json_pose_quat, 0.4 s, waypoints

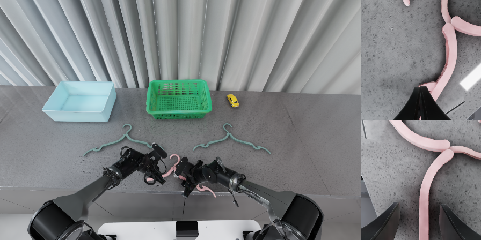R 233 -26 15, 20 38 -90, 89 -46 0, 43. L 264 107 40, 20 -21 -96, -71 -71 1, 0. Camera -47 16 788, 63 -3 -78, -2 -100 2
{"right": {"position": [0.233, -0.026, 0.015], "rotation": [0.115, -0.832, -0.508, -0.190], "gripper": 0.043}, "left": {"position": [0.264, 0.107, 0.040], "rotation": [0.060, 0.914, -0.379, 0.132], "gripper": 0.000}}

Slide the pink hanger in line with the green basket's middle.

{"right": {"position": [0.241, -0.025, 0.013], "rotation": [0.112, -0.830, -0.504, -0.210], "gripper": 0.025}, "left": {"position": [0.262, 0.104, 0.037], "rotation": [0.061, 0.904, -0.402, 0.131]}}
